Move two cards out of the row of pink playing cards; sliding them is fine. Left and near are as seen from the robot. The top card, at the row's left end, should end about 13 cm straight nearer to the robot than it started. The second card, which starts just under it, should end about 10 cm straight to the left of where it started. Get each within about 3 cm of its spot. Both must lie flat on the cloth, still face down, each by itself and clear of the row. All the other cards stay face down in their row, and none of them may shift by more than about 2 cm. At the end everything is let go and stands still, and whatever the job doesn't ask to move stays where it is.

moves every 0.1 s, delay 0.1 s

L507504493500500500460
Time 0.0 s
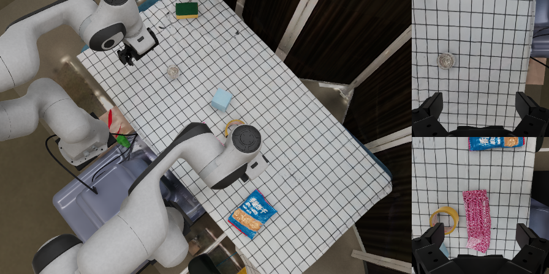C576 R521761294500600503423502436085e431678214 L440762388501600501424501435085e350677310

L515509486500500500460
L523515479500500500460
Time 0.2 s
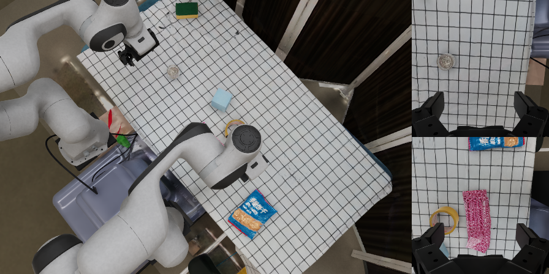C576 R521761294500600503423502436085e431678214 L442763386501600501424501435077e350677310

L525518479500500500460
L524518480500501500460
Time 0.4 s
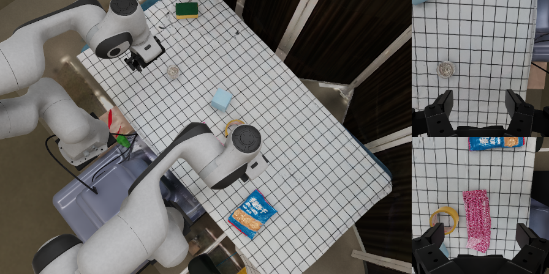C576 R521761294500600503423502436085e431678214 L446766382500600501424501435057e352676311

L523520480500501500463
L522521480500500500473
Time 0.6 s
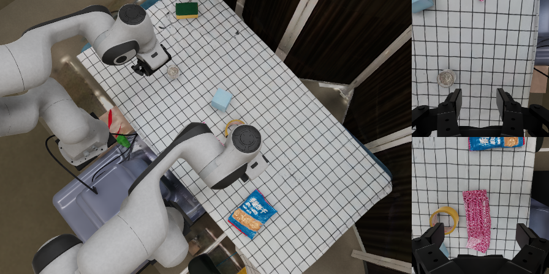C576 R521761294500600503423502436085e431678214 L451770377500600501424501436037e354675313

L522522480500500500483
L521523481500500500493
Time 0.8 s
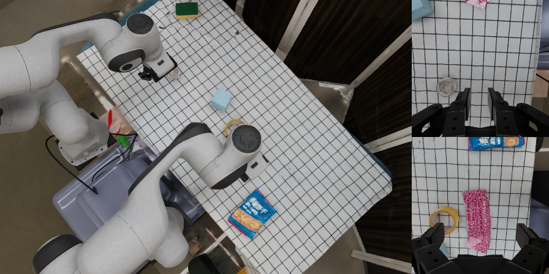C576 R521761294500600503423502436085e431678214 L455774373500600501423501436019e357673315

L521524482
L520525483
